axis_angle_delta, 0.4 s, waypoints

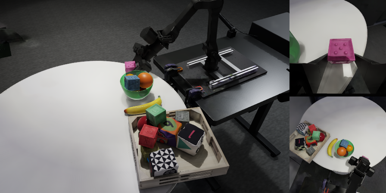R 404 -137 32, 70 -23 -68, -33 -94 -2, 66. Camera 822 775 741, -35 -65 -67, -88 47 0

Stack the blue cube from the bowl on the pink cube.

position: -2.8 1.1 5.7; rotation: 0.48 0.88 0.00 0.5; gripper: 7.2
